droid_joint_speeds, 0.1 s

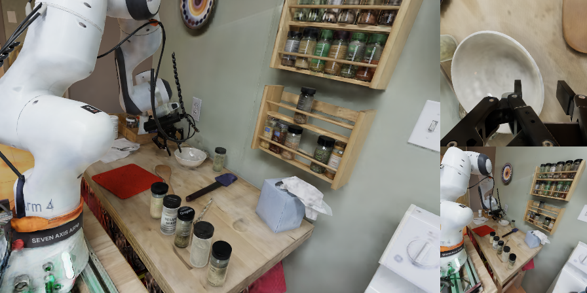R joints 35 21 0 -123 -46 143 20, 516 279 60, 33 -29 -90, -71 55 -44, 44. Camera -99 -521 510, 70 62 -36, 70 -69 17

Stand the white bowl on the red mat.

[0.01, 0.02, -0.03, -0.01, -0.03, 0.05, -0.01, 0.49]
